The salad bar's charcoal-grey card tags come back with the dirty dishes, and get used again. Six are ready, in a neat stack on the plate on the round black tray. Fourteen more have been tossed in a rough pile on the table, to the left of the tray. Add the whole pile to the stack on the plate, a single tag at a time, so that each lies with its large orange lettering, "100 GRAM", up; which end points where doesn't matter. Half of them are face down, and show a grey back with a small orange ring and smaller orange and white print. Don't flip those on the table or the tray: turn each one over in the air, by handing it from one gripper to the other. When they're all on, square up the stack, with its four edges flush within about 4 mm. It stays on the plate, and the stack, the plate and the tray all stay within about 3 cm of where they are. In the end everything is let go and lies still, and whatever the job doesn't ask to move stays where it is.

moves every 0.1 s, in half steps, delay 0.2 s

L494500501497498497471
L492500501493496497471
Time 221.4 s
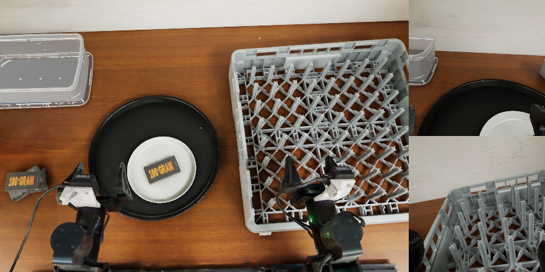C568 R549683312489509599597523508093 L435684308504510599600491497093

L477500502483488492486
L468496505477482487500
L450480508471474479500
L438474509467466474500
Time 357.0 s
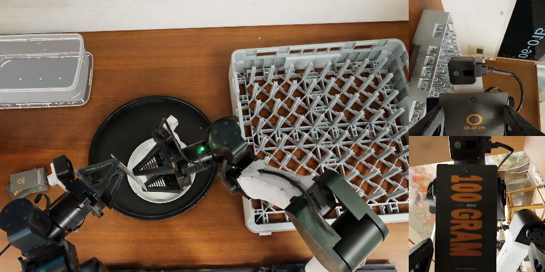C568 R458669294408497461503599486078 L450666302565510575500401513049

R489488504505506504500 L509514492
R491488505505506504500 L509514492
R491490505505506504500 L507512495
R489490504505506504500 L504506495
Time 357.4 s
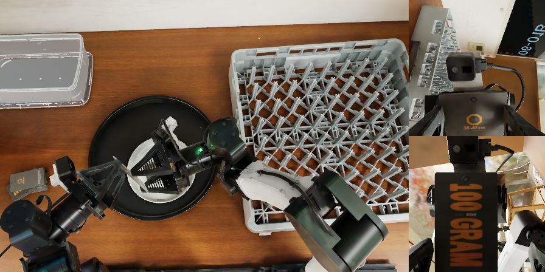C568 R458669294408497461503599485078 L451667301566509574500401513049

R492490504503504503500
R495490503
R497490503
R497490503
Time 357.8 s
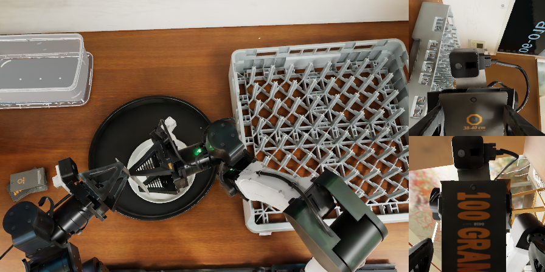C568 R457669294407497463503599485078 L452668300567509573500401512049

R499490502
R499492502
R500494500
R498496499
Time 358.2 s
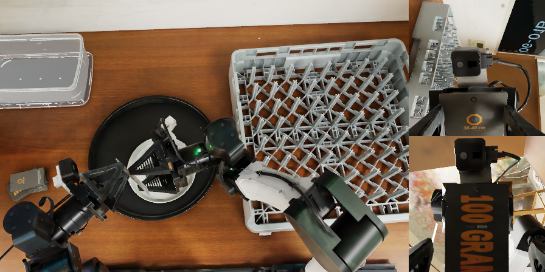C568 R457668295407497464502599486078 L452668300567509573500401512049

hold
hold
hold
hold
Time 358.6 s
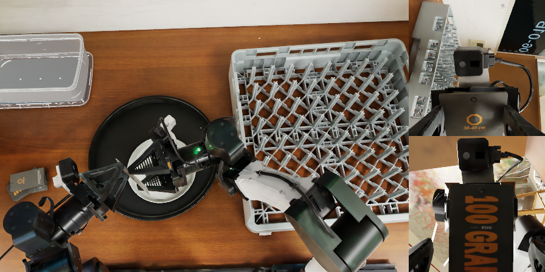C568 R457668294407497463502599486078 L452668300567509573500401512049

R500500500500500500466
R500500500500500500466
R500500500500500500484
hold
hold
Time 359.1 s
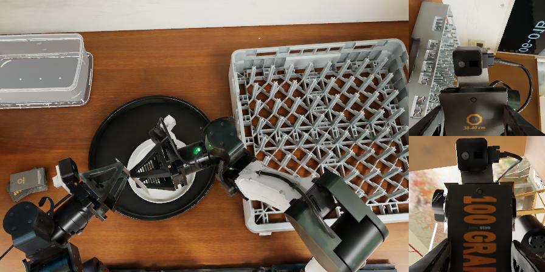C568 R457668294407497463502599486048 L452668300567509573500401512049

hold
R500500500502500501507 L500500500499500502512
L500500500499500502512
L497498497503498503507
L494496498507496503500
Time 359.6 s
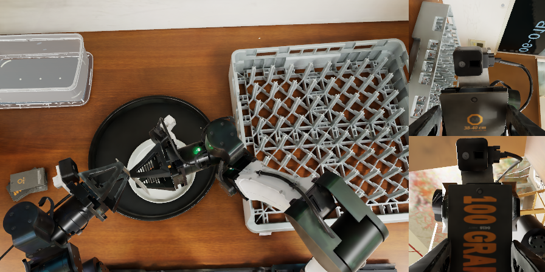C568 R457668294407497463502599486048 L452669300567509573500401513060

R507502508500502500500 L485494496511488506500
R511504514500506500500 L476496498511482509500
R505510529510510500500 L450492521499468507500
R496516540518516499500 L424494544485456503500
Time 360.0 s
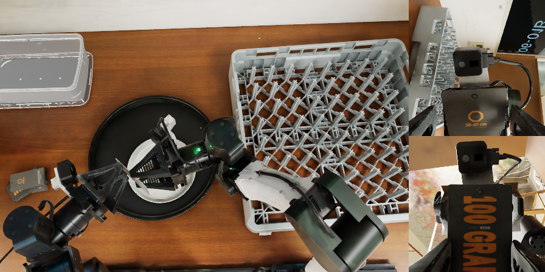C568 R457668294407496463501599487048 L451667299564507576503400507060

R483524559536522500500 L399490562475446506500
R476528571551526500500 L382482569471442510500
R473538578564526497500 L375490566467442515500
R472552580572524494500 L369500561465442518500
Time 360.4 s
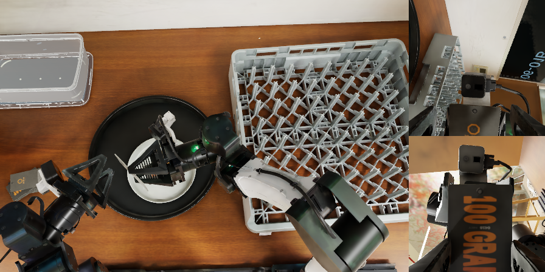C568 R454669299405502469503600498048 L439669306546519587498403523060

R473564578577520490500 L363512552461446520500
R475574575579516484500 L361520545458450520500
R482578567580508480500 L361528535457454522500
R485578563583504477500 L365532527454458522500
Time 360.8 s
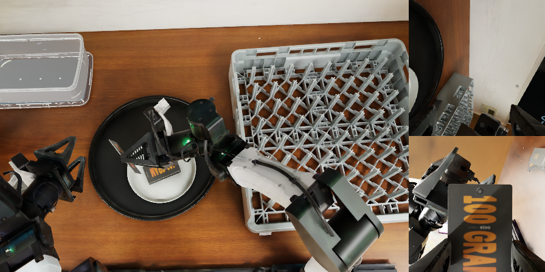C568 R449675309403516481510595529048 L420673315523543588492411545060

R490578556584496475500 L365538517451462522500
R495582550584490470500 L366542510450466524500
R500584541580482467500 L369552500447470524500
R504584534580474464500 L373552492446474523500
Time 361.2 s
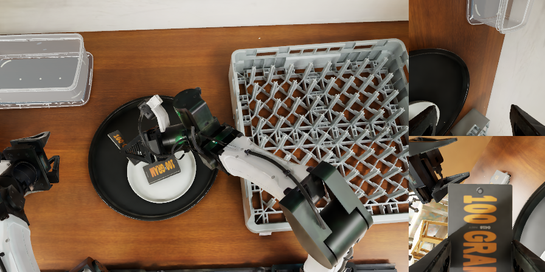C568 R448684317407535491522575562048 L402683318506568573485428568060

R508582525576466463500 L376558485444478522500
R513582518574460462500 L378562479442482520500
R520580514569454463500 L383564470441486519500
R522580510564450462500 L384566463439488518500
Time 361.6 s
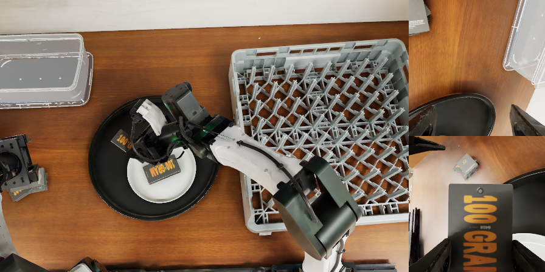C568 R450694320417555494523544587048 L386695317496587548481452586060

R527578504559444462500 L389566462443492516500
R531576500554440462500 L394564463447494514500
R535572495546436462500 L411560470457496509500
R536570493542434464500 L424556477467498506500
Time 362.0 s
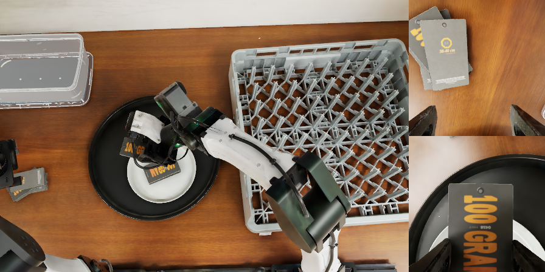C568 R454702320432573493504514599048 L372708312493598520478479595060

R535566492534438468500 L450550483475498503500
R534564489527442470500 L469548485478498498500
R527568489514454476500 L480538486484498497500
R523574488505466478500 L483532489487498497500
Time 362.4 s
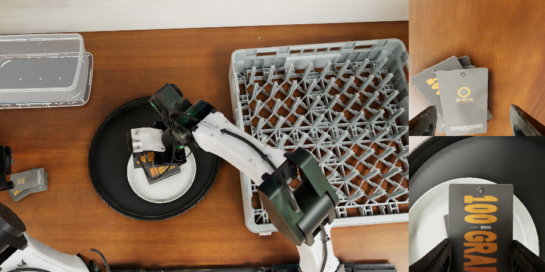C568 R460708318449585489475497597048 L365718309495600505478494597060

R518576487495480483500 L495526496491498495500
R514572486490488484500 L506524502492498494500
R511560486489494488500 L505518504495498496500
R508550486488498490500 L500512503
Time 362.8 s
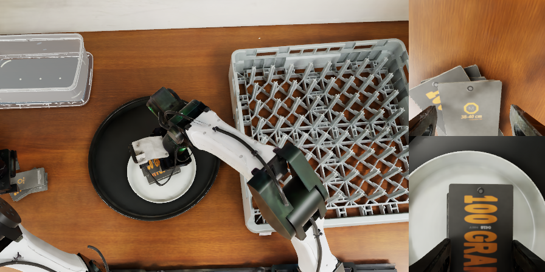C568 R462715318458590487461495592048 L366724308499600501478499598060

R508540486488498493500 L500508500
R506536487489500494500 L500510500495496496500
R506534487489500494500 L501510498495496496500
R507532485489500494500 L500508500
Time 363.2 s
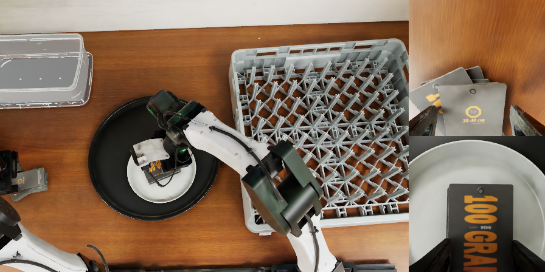C568 R463717318459590486460497592048 L366724308499600501478499598060

R506532487489500494500 L497506503
R507532488489500494500 L496504502
R507528488491500495500 L495502503
R503516490493500497500 L496500505
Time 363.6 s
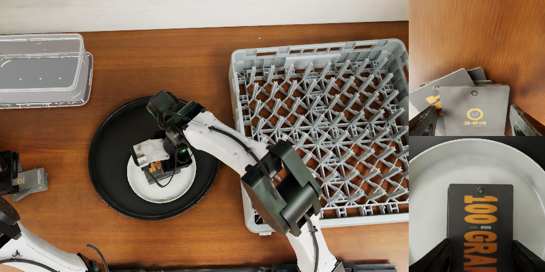C568 R463719317460591484460498592048 L366725308500600499478501598060

R502506491 L497500503
R499504494
R498500496
hold
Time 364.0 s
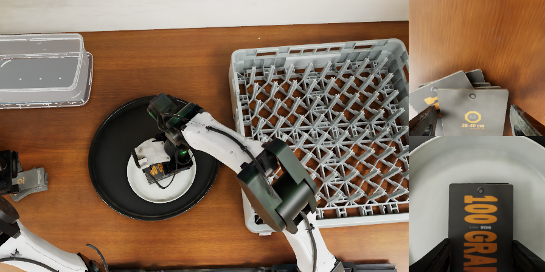C568 R464721316462591482460501592048 L366725308500600499476501597060

hold
hold
hold
hold
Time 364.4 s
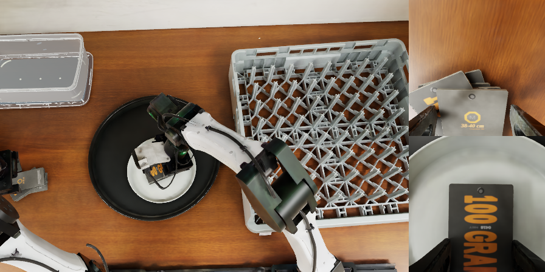C568 R463721316462591481460502592048 L366725308500600499476501597060

R500498503502500501519 L500500500500502500486
R500498503502500501519 L500500500500502500486
R502500501500500500510 L500500500500502500493
hold
hold
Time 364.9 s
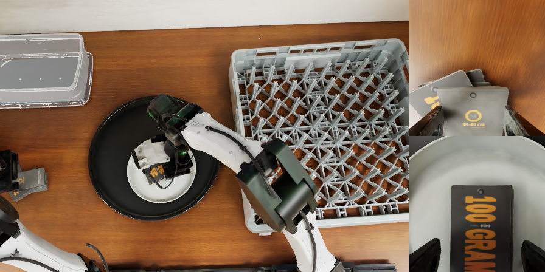C568 R463721316462591481460502592066 L366725308501600499476501597049

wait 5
R500490500502502501512 L500492500502500501500
R500480500503502503512 L499484502503500505500
R497452503507504511506 L499460502508500509500
R496426505510506516500 L500436500513500513500
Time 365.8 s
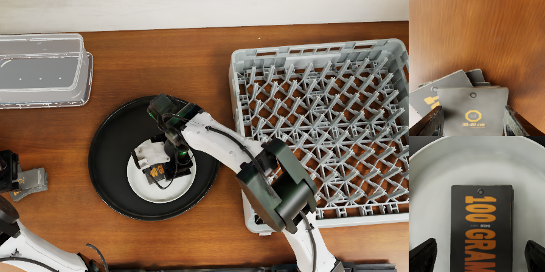C568 R463721316462590481460502592078 L366725308501600499477501597049

R484414513503526525500 L509402505525500520500
R474416523494542533500 L522382508534500522500
R472432521477556538500 L545386518543502517500
R481446521461564538500 L560400528548502511500
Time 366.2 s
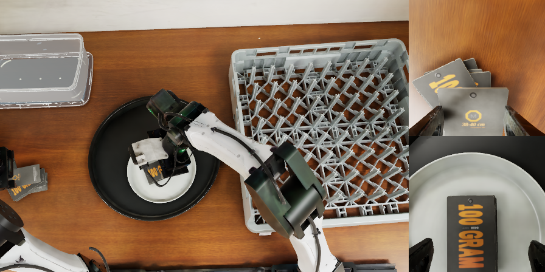C568 R459711319450586489467493594078 L366714309492599508478491597049

R485444519450564539500 L579418530550504502500
R487438516443562542500 L587428529551504495500
R490430512438558542500 L592432526552508490500
R494428508432552543500 L595432523551510487500
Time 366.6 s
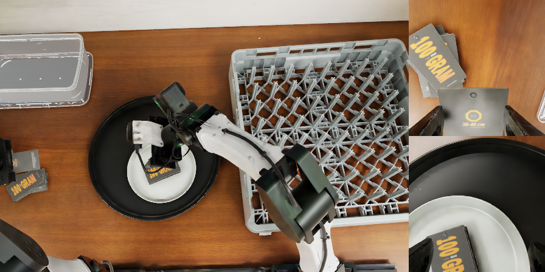C568 R453705324429570494498505600078 L375699315486593534484464592049

R499426502428546542500 L600436519551512485500
R505426497425540542500 L604438517551514485500
R514424489422532540500 L608444510549518483500
R518424484419526537500 L610446504546520481500
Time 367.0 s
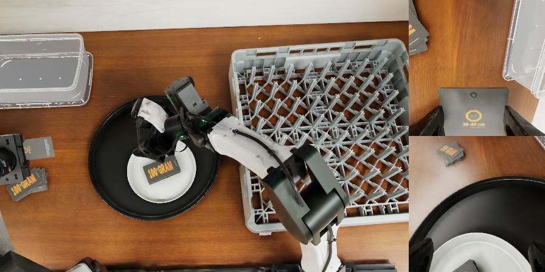C568 R450696328413549496516536592078 L389688319492581558490441580049

R524426476418518534500 L609450496545524480500
R528430471418512531500 L610454494543526478500
R535434464417504526500 L611460487542530477500
R540438460417498523500 L613462481540532476500
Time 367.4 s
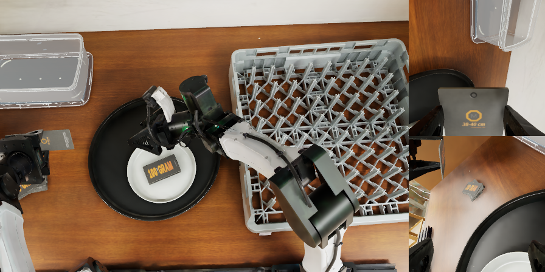C568 R451686327404527492514568572078 L404679321503564577495423564049

R542440454419492517500 L612466472537534476500
R544446448420488513500 L613470465536536478500
R548450441423484507500 L611476458533540478500
R549456437423480502500 L609480454532542480500
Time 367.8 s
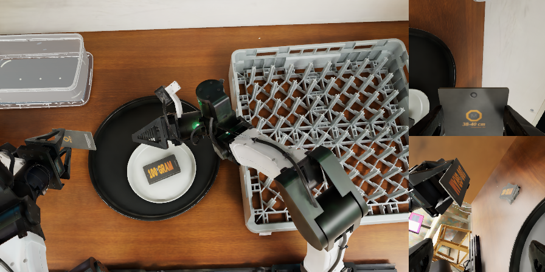C568 R455677321402509483501590544078 L420672318521544587499411546049

R548462431427478495500 L607486450529544480500
R546468427428476491500 L605490443528546481500
R530470421439480489500 L599500438522546482500
R514474419446482487500 L594502435521546484500
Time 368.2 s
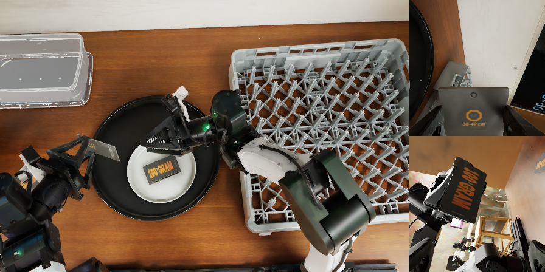C568 R461672311405499469495599513078 L436667312542525587502404527049

R491478428462490490500 L578506442517540485500
R473480432478494492500 L563510448513536487500
R472482449491502498500 L545512460506526489500
R478482467499508502500 L534512468503520493500
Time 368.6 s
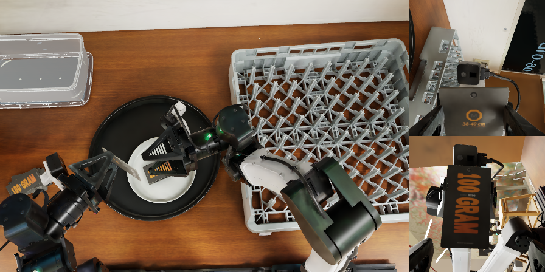C568 R460670299409497460502599490078 L448666304559513579502401514049

R485486483500510503500 L522510479502514494500
R490488490500510503500 L514510486501510496500
R495490493503510503500 L510510488500506497500
R498490496503510503500 L508510491
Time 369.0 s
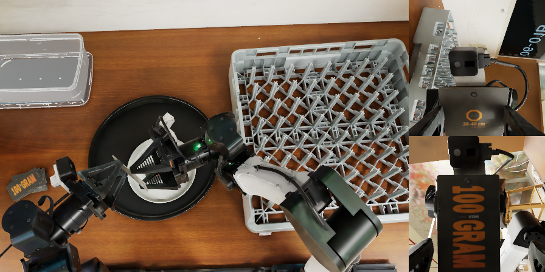C568 R457669295409497459502599488078 L452667301565510575501401512049

R500488497503510503500 L506510492
R503488497505510504500 L506510492
R503488497505508504500 L505508494
R503488497505508504500 L504504495
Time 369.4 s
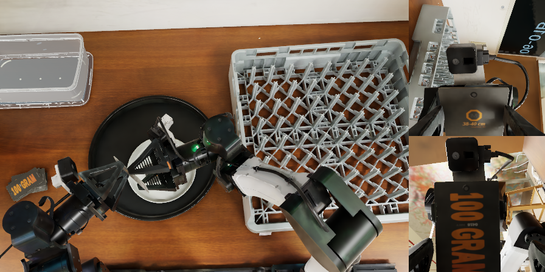C568 R456669295409497460503599487078 L452667300566510574501401512049

R501490498505506504500
R500494500503504503500
hold
hold
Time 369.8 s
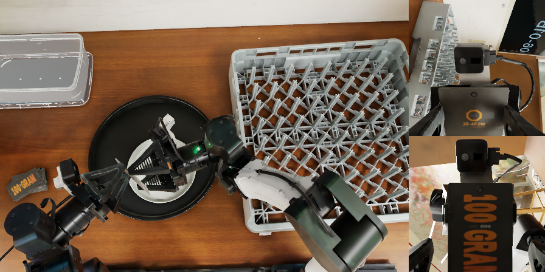C568 R457668295407497462501599489078 L453668300567510574500401512049

hold
hold
R501498498502500501466
R501500498500500500466
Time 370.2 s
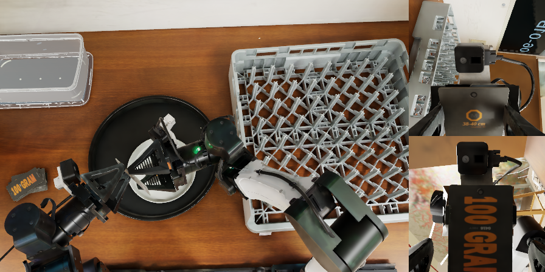C568 R456668295407497463501599489078 L453668300567510574500401512049

R501500498500500500484
hold
hold
hold
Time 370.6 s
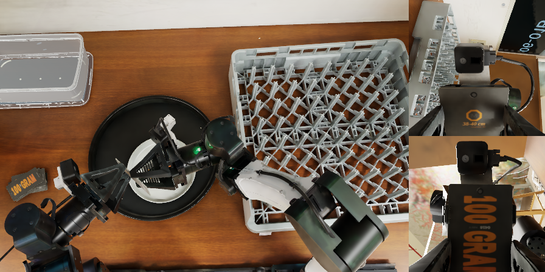C568 R457668295407497463501599489048 L453668300567509574500401512049

R500498500500500500507 L499502502500500500512
L497500500500500500512
L496500499503498500507
L495498496506496502500
R505504507500502500500 L485498496509488505500
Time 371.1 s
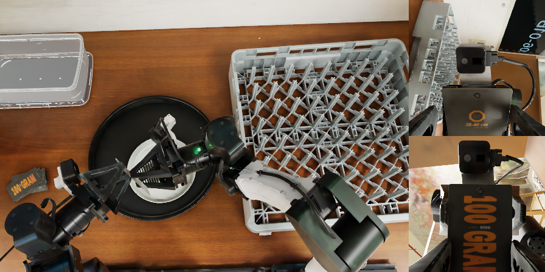C568 R457668294407497463501599489048 L453668299567509573500401512060

R510504516500506500500 L473494499511480506500
R503510531510510500500 L447494521496466502500
R493512541520514501500 L425494542483454496500
R482518560537520502500 L401492559471444495500
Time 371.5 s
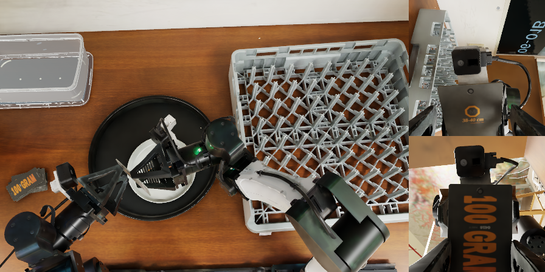C568 R457668294407497463501599489048 L451668299562507578502400508060

R471514574553524504500 L386482565467440496500
R465516585569524504500 L376488562463438498500
R464530589575524499500 L371498558463440501500
R465546588579520494500 L367506550461440504500
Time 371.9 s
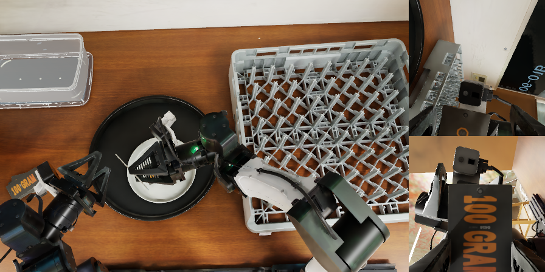C568 R454672300404506471504600505048 L436670308541523588490405529060

R468550584583516490500 L364514542458442504500
R471552577587508485500 L361522532457444506500
R476552571588502484500 L359528525455446508500
R481554565590494480500 L361536516451450509500
